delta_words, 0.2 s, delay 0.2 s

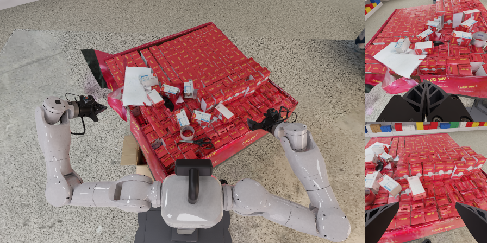R 381 912 547, -27 62 74, 94 1 34, 89. L -371 910 600, 52 68 52, 59 15 -79, 0. Camera 1169, 2 87 50, 100 -2 0

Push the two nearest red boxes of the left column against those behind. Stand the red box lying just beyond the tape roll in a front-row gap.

R left 53 down 20 away 14 tipnear 2 ccw 1 tipright 1 close 1 L right 42 down 20 near 27 tipnear 1 cw 11 tipleft 7
